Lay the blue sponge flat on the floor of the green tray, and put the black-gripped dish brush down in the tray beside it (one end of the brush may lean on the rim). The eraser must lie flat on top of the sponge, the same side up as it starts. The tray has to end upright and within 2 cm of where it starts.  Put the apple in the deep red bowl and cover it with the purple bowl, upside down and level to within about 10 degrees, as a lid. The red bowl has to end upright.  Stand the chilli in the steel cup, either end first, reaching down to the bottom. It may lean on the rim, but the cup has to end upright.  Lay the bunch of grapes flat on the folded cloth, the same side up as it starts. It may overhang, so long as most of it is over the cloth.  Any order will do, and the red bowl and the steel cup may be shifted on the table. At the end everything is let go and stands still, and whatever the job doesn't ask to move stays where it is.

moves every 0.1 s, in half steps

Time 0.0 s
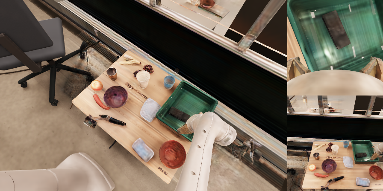C563 R560688304494592539419518444161e503601212

R487484493499500498460
R472466486498498497460
R436482463491496492460
R405508442489496489477
R389520431486494488490
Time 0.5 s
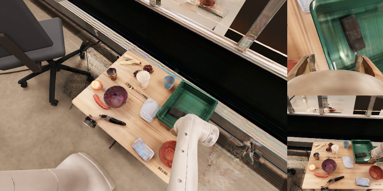C563 R543688297497595532422518440105e497592204

R393518426485494487500
R391518430486494488500
R392518432486494488500
R392520432486494488500
R392520434484492489500
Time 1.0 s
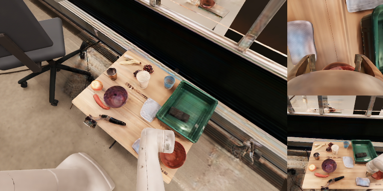C563 R513696280505598519428517433104e487579194

R405520442485494491500
R415518452488494491500
R446524469492494493500
R472530484
R485520494
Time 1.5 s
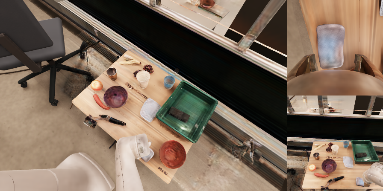C563 R498702271510599512431516430104e483575193

R492510499
hold
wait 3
R498520501
R498540501
R496546498
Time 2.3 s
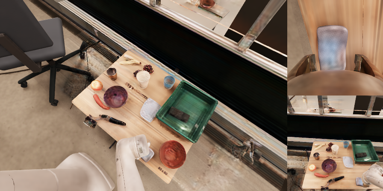C563 R498707272511599512431516430104e486578194

R494542499
R496536498
R496530498
R499518498498500501460
R499506498500500500460
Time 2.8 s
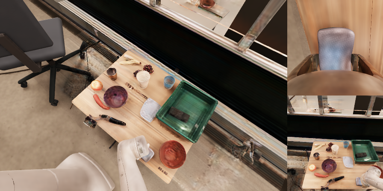C563 R497714272510599512431516429079e490583196

R500500500500500500460
R502500499500500500460
R500500497500500500460
R502500499500500500460
R500500500500500500460
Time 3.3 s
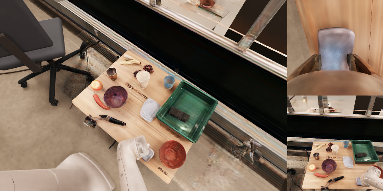C563 R497714272510599512431516429069e490583196

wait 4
R500470500
R500438500
R508396501
R515372503
R546386533501498494490
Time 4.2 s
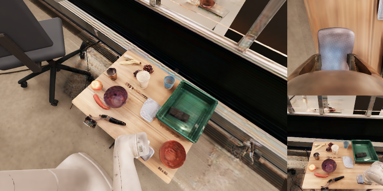C563 R498694273509599511432514428069e481573193

R570412562501494494490
R578456589502490499490
R584488602500488500490
R580508608500488503490
R577510610501486502490
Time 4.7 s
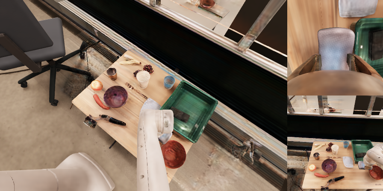C563 R521685294510599513438516423068e489577206

R578510609501486502490
R578510609500488503490
R577512610500488503490
R575512611500486500490
R575512611500486500490
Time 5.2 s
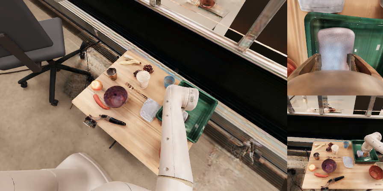C563 R544686318508599514447516417068e500590230

R575512611500488503490
R572522611500486503490
R571532612500484500490
R551556592500490500490
R532576571498494501490
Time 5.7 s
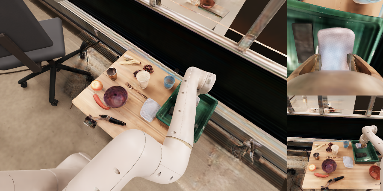C563 R565691341507599515455517412068e504608256

R513574540
R499564521
R497534510
R500510503
hold
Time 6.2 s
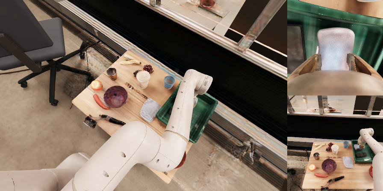C563 R566701344506599514456515411068e504617263

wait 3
R501522502
R504544499
R502550496
R500544497
R502524499500500500520
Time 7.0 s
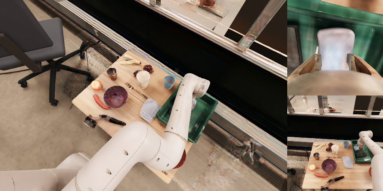C563 R566710344506599514456516411070e505621264

R500510500500500500520
R500502500500500500515
hold
hold
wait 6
R499472498
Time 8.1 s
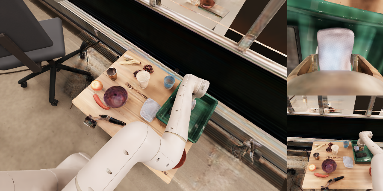C563 R566710344506599514457515411086e505620263

R499444498
R477444460503504500500
R455462421503508500500
R463474400500508500500
R475476405500508497500
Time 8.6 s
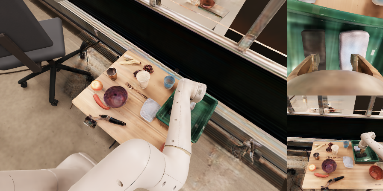C563 R556703332506599514453515413086e506608248

R478486429500506497500
R484488447500506500500
R494490472
R501494489
R502496496
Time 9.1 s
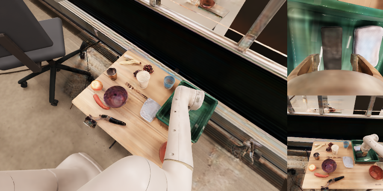C563 R553701323507599514451515414086e505603238

hold
hold
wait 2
R499520498
R497540500
R498548497
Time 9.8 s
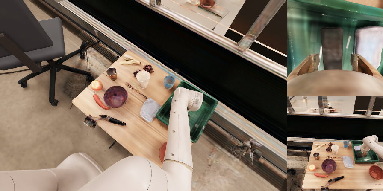C563 R553705323507599515451516415086e506604238

R498546497
R498538497
R498532497
R500520497500500500460
R500510500500500500460
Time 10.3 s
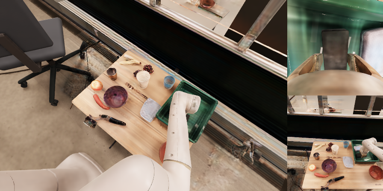C563 R553711323507599515451516415063e507608239

R500504500499500498460
R500504497497500500460
R499504498498498501460
R499502498500500500460
R500502500500500500460
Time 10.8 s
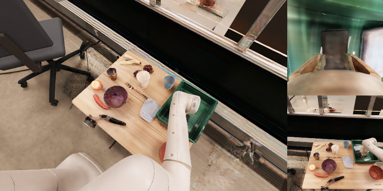C563 R553712323507599514451516415054e507608239

hold
hold
hold
hold
R500468500
R500436500
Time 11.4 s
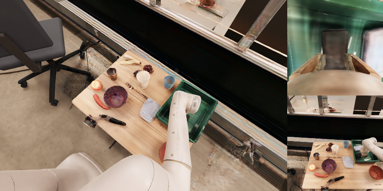C563 R552709322506599513451514414053e506607241

R528414544502496499490
R552414581503494498490
R553442605503492498490
R544472607502490499490
R524506580500492500490
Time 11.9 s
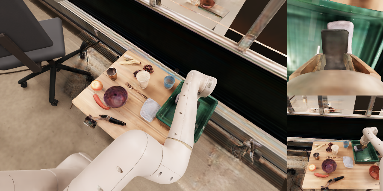C563 R566694339506599514455516412053e505610256

R506532554
R501524524
R500508510
R501496504
R501494504
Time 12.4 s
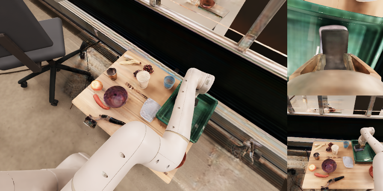C563 R566698344506599514457515411053e504615263

R501494504
R501494504
R501494502
R501494502
R501496502
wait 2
R500512500
R503524500
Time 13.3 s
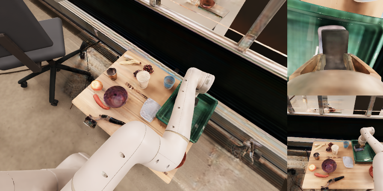C563 R566698344506599515457516411053e504615263

R500532497
R500532497
R499520498500500500522
R499510498500500500522
R499504498500500500517
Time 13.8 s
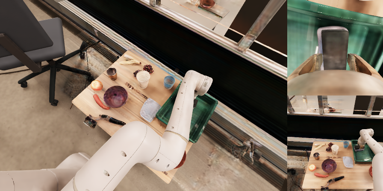C563 R566703344506599515457516411073e505618263

R500504497
R499502496
R500502497
hold
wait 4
R502470499
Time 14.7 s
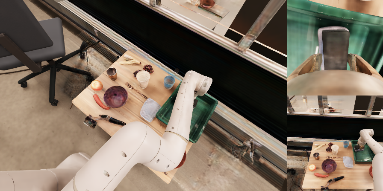C563 R566703344506599514457516411074e504617263

R502440499
R490402510500500500526
R477384520500500497526
R442408549500498493512
R408444568495494491500
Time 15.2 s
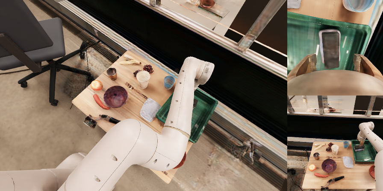C563 R559683348509599513456515412099e501605264

R389470582495492491500
R389476585495492491500
R388480584495492491500
R385484583495494491500e458460560
R384484582495492491500e454464568
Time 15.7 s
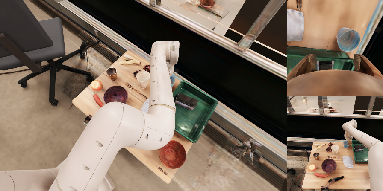C563 R532679367516598509460515410099e493596275

R385482586494492489500
R382484586493492490500
R381486584494492492500
R381488584494492492500
R382490583493492490500
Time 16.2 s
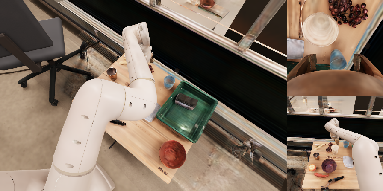C563 R506676386525597504464513408099e480594293

R383504585493492490500e423498594
R382522583491492489500e414506599
R401560571487492493500
R418596558482492499500
R461612528483496501500
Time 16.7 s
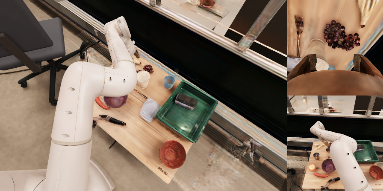C563 R487685401530595496468507406099e465600314

R483608511485498504500
R502582499488500504500e480546533
R504562495491500502500e483526523
R497528500
R493512500
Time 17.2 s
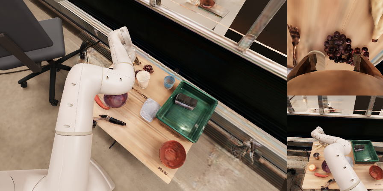C563 R486703402528595489468498405099e461612322

R497502502
hold
hold
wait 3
R508524497
R515550493
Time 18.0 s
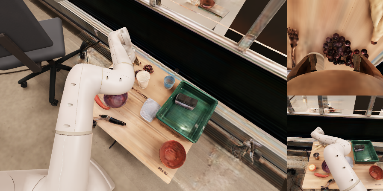C563 R486706403528595489469498405099e460613322

R520558490
R523552487
R520542490
R517534492e500508503
R511518494500500500460e498498501
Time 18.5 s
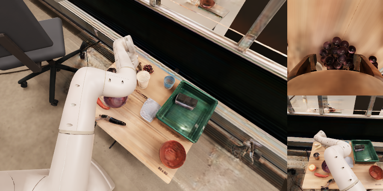C563 R490716401528595489468498405091e461619323

R502506496500498500460
R497502500500500500460
R500502497500500500460
R499504496498500501460
R499504496497500500460
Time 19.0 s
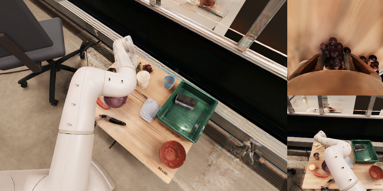C563 R490716401528595490469499405056e461618323

R499504496500500500460
R500504497500500500460
hold
hold
hold
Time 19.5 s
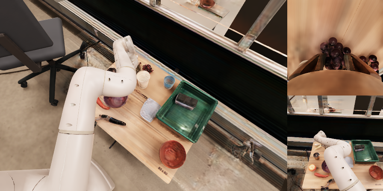C563 R490716401528595490469499405056e461618323

hold
R489478511
R478454527
R472422539
R469400539
R475374529
